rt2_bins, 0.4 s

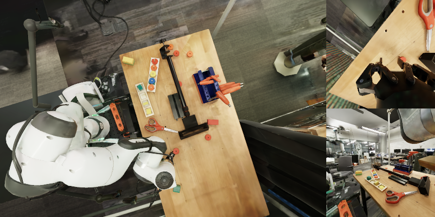R 362 -288 61, 1 -2 -100, 72 69 -1, 54. Camera 410 -55 1072, 1 6 -100, 97 -26 -1

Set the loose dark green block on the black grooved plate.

0 132 81 129 129 129 150 85
